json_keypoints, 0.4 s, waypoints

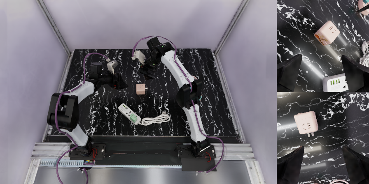R 432 -34 156, 10 51 -86, 99 -16 3, 77. L 380 116 122, 42 -79 -44, -65 -60 47, 82. Camera -161 1 955, 50 2 -87, 1 -100 -2
{"right": {"points": [419.9, -94.8, 258.5, 384.6, -26.5, 154.4, 480.4, -41.8, 157.0]}, "left": {"points": [330.4, 211.4, 175.6, 347.4, 85.5, 146.0, 413.6, 147.0, 98.4]}}

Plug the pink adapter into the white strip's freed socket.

{"right": {"points": [428.1, -157.4, 248.3, 409.9, -84.8, 142.5, 498.9, -124.8, 144.8]}, "left": {"points": [390.3, 147.1, 137.7, 348.1, 25.9, 114.0, 450.0, 34.8, 108.6]}}
